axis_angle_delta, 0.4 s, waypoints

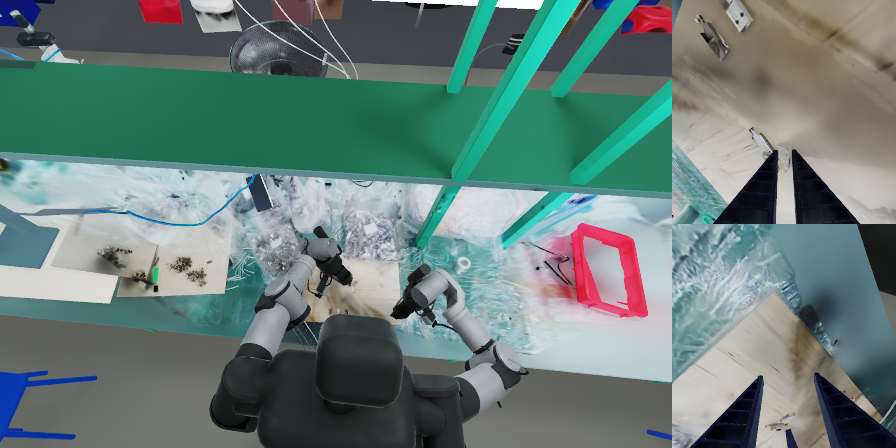R 308 -196 90, -9 16 -98, -83 53 16, 45. L 413 -13 19, -20 -40 -89, 50 74 -44, 15. Camera 7 21 1367, 45 2 -89, 9 -100 2

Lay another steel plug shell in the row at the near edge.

right position: 0.0 0.0 0.0; gripper: 4.5
left position: -0.4 -0.5 0.6; rotation: 0.75 -0.65 -0.08 16.0; gripper: 1.5
